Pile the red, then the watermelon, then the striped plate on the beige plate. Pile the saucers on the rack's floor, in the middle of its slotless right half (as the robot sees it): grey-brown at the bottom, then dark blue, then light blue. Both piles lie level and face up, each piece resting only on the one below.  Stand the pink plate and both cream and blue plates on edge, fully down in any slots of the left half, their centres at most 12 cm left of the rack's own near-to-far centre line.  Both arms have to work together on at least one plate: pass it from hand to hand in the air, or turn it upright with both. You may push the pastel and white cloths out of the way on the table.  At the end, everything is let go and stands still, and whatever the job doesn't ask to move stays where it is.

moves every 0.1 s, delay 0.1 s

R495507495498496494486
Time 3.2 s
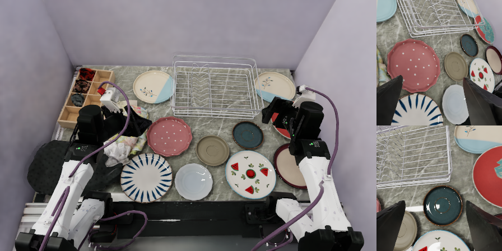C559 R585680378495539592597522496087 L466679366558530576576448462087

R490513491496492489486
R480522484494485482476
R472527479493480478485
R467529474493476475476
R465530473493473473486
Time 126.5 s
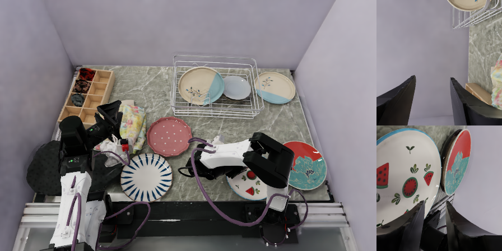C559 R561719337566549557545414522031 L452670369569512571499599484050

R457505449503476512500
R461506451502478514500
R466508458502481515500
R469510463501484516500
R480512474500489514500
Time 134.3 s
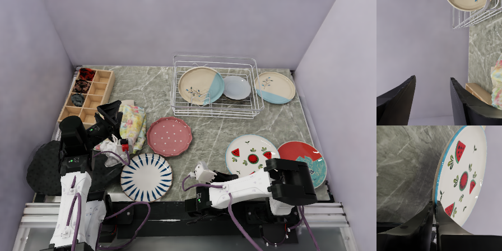C559 R551716329529549582536415539007 L452670369569512571499599484050

R501502499
R500502499
R500502499
R500502499
R500502499
R500502499
R500502499
R500502499
R500502499
R501495501
R502488502499502502493
R503485508498504505493
R503483513497505508493
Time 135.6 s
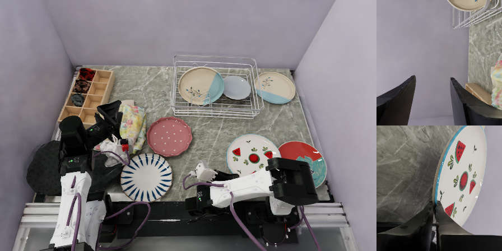C559 R552714330529550581539416538007 L452670369569512571499599484050

R513483523497508507493
R520485531497509506493
R531492534498513504493
R539499535498515501493
R543505530499517499493
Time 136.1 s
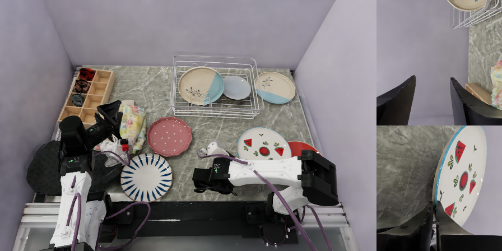C559 R563707341541556572554421531007 L452670369569512571499599484050

R542508527501518500493
R540508524502518502493
R540509523504518502493
R540509522505518502493
R539511520505517502493
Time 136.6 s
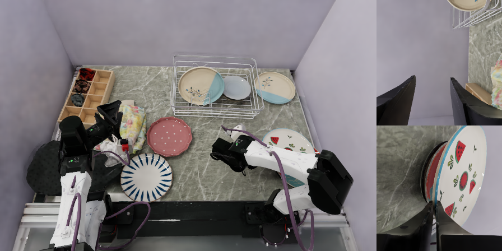C559 R584710347562558553560421515007 L452670369569512571499599484050

R534511519506516501493
R531511519507515501493
R524513519508512501493
R521517518508510501493
R514519514506506499493
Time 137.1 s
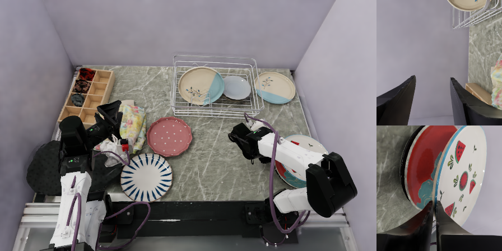C559 R599714348572558537563422500007 L452670369569512571499599484050

R509520511504503498493
R502515512505500498493
R499509513506499498493
R498504514507499499493
R497503513506499499493
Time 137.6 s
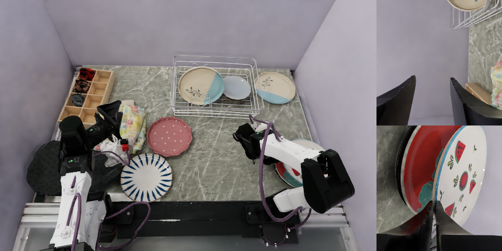C559 R601718348574558533562422499007 L452670369569512571499599484050

R498503512506499499493
R498502512506499498493
R498502512506499498493
R499500510505499498493
R500499508505499499493
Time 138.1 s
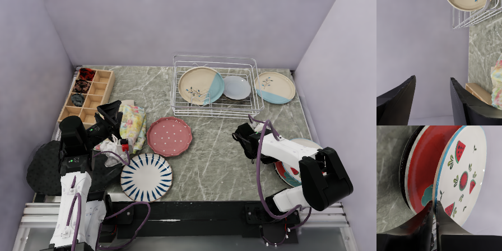C559 R601720350574557535562421497007 L452670369569512571499599484050

R500498505504500499493
R500498502
R500498501
hold
hold
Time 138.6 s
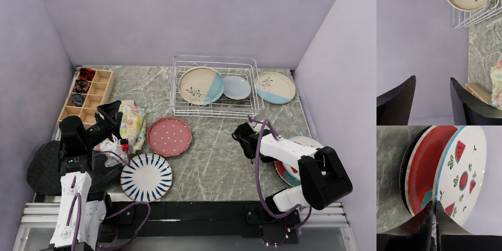C559 R601719351575555537561421496007 L452670369569512571499599484050

hold
hold
R500507500
R500514501
R501522502
R501527502
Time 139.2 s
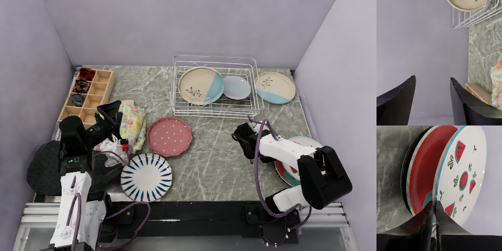C559 R601722351575555537561421495007 L452670369569512571499599484050

R501527502
R501525503502501501493
R501521503
R501517503
R501511503
